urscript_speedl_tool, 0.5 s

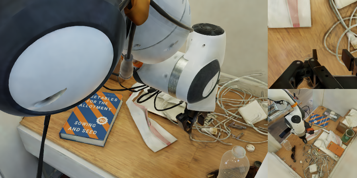R 187 565 531, 9 99 11, 81 -14 57, 49. Camera 662, 0 62 78, 100 0 0

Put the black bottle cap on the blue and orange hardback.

speedl(in_tool([-0.113, 0.086, 0.005, 0.04, -0.10, 0.70]), a=5)
rq_move(113)
